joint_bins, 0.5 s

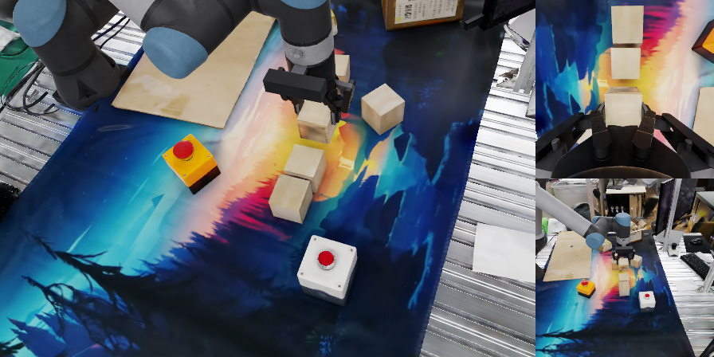R joints -190 -69 105 -125 -90 76, 583 31 103, 0 0 -100, -100 -7 0, 54. Camera 853 -436 770, -37 39 -84, 88 45 -18

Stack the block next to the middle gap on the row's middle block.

127 125 125 134 128 127 43
